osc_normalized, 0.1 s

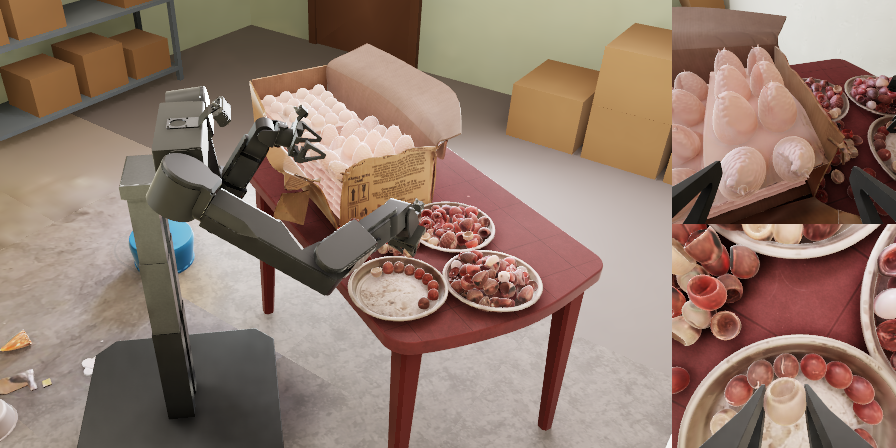R 571 -52 79, 26 23 -94, 76 -64 5, 29. L 360 240 264, 93 1 -37, 0 -100 -1, 99. Camera 172 -1542 1217, 11 82 -56, 99 -13 0

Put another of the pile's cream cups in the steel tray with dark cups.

[-0.027, -0.037, -0.015, -0.002, 0.005, -0.002, 0.52, 0.000, 0.000, 0.000, 0.000, 0.000, 0.000, -0.99]
